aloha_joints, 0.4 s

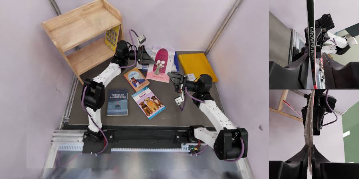R joints 5 61 34 29 -71 -116, 287 -132 309, 25 97 2, -44 10 89, 5. L joints -25 112 93 29 72 -73, 356 -46 338, -12 -99 4, -44 9 89, 24. Camera -153 45 938, 48 2 -88, 1 -100 -2
[-0.430, 1.963, 1.631, 0.508, 1.256, -1.269, 0.27, 0.088, 1.062, 0.598, 0.499, -1.231, -2.026, 0.05]

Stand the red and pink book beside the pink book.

[-0.430, 1.974, 1.634, 0.506, 1.253, -1.267, 0.00, 0.088, 1.062, 0.598, 0.498, -1.229, -2.023, 0.00]
